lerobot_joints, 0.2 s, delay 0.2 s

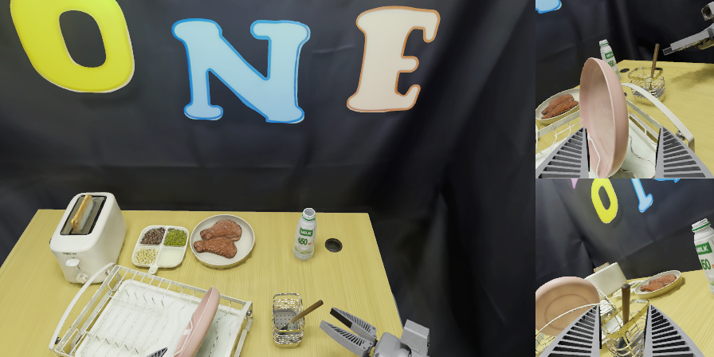R joints -77 -30 17 -92 42 -8 69, 417 -206 143, 57 82 -5, 73 -53 -42, 55. L joints 120 22 -21 -140 -3 -7 -34, 295 146 152, 70 -60 -39, -70 -67 -24, 84. Camera 0 -22 963, 75 -3 -66, -1 -100 3
{"right_j1.pos": -76.9, "right_j2.pos": -29.9, "right_j3.pos": 17.1, "right_j4.pos": -92.0, "right_j5.pos": 41.8, "right_j6.pos": -8.5, "right_j7.pos": 69.2, "right_grip.pos": 46, "left_j1.pos": 119.8, "left_j2.pos": 21.8, "left_j3.pos": -21.2, "left_j4.pos": -140.0, "left_j5.pos": -2.9, "left_j6.pos": -6.7, "left_j7.pos": -34.2, "left_grip.pos": 70}

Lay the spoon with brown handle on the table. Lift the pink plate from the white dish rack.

{"right_j1.pos": -73.8, "right_j2.pos": -32.1, "right_j3.pos": 9.6, "right_j4.pos": -92.1, "right_j5.pos": 43.9, "right_j6.pos": -6.9, "right_j7.pos": 62.7, "right_grip.pos": 46, "left_j1.pos": 108.4, "left_j2.pos": 23.9, "left_j3.pos": -11.2, "left_j4.pos": -137.8, "left_j5.pos": 2.0, "left_j6.pos": 1.6, "left_j7.pos": -30.6, "left_grip.pos": 71}
